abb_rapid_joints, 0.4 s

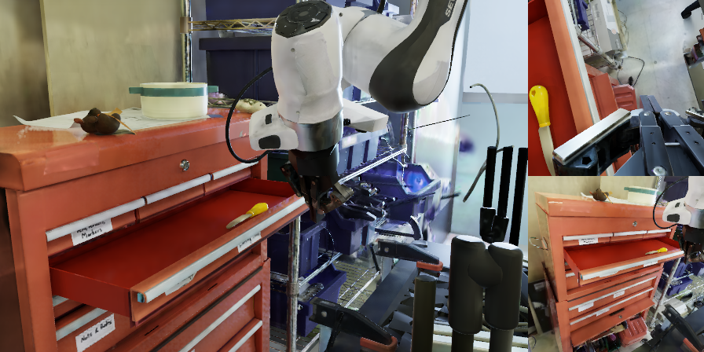R joints 3 12 -1 -146 -68 148 -12, 452 -44 180, 17 -48 -86, -94 18 -28, 0. Camera 109 651 418, 53 -82 -22, -84 -54 0
MoveAbsJ [2.8,11.7,-0.8,-146.0,-67.8,148.5,-11.8], vmax, fine, tool0;
g_MoveTo 0.1;

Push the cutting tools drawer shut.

MoveAbsJ [4.5,17.7,-2.9,-139.7,-88.5,151.3,10.7], vmax, fine, tool0;
g_MoveTo 0.4;
